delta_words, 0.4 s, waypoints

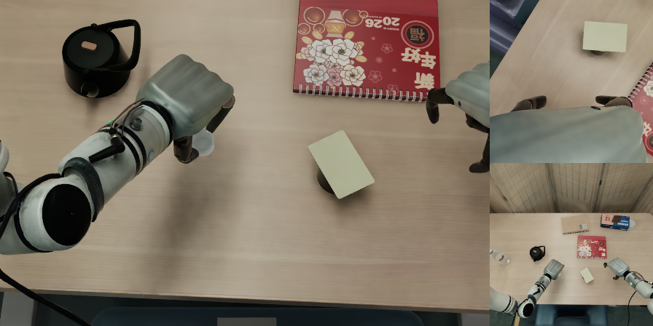R 264 737 370, -27 95 -16, -51 0 86, 68, tips -15 79 134, -24 137 147, -29 68 88, -42 76 75, -56 79 64. L -45 751 377, 7 100 -4, 55 0 84, 29, tips -14 92 120, 3 119 145, 13 72 90, 29 79 81, 45 83 69. Camera 847, 1 91 42, 100 -1 0

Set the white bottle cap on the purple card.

R right 0 open 7i500499500 L right 131 down 6 near 4 cw 15 close 15t500500500
